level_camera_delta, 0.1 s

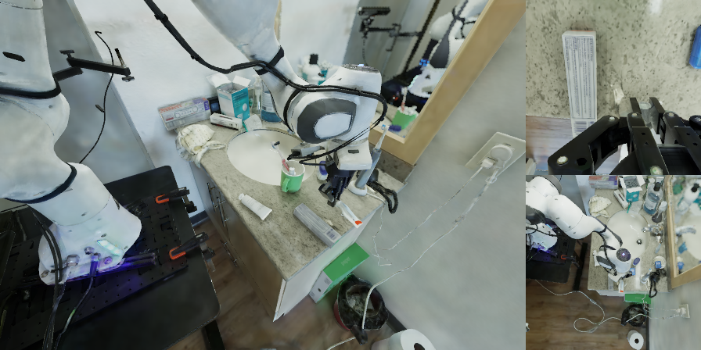R 211 452 362, 9 99 -11, 76 0 65, 17. Camera 518, 1 70 72, 100 -1 0

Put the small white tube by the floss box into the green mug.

R497470503520516499483
